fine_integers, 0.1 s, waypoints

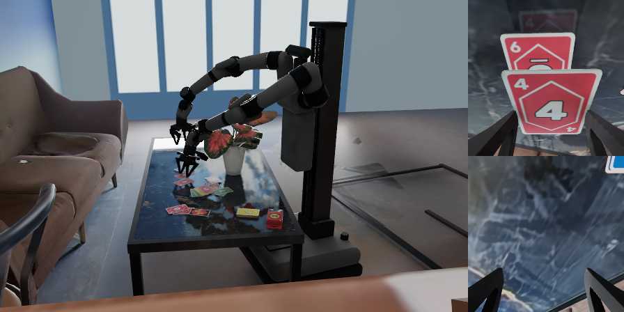R 430 -436 113, 3 -9 -100, 85 53 -2, 66. L 490 -146 51, 31 15 -94, -38 92 2, 54. Camera 924 1693 820, -33 -88 -34, -94 35 0
43025,-43626,11270,14843,26882,-974,6636,48985,-14629,5098,-5408,27451,1270,5352

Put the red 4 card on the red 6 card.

42928,-43682,11279,14694,26978,-937,6728,49252,-15305,5088,-5361,27401,1060,4978
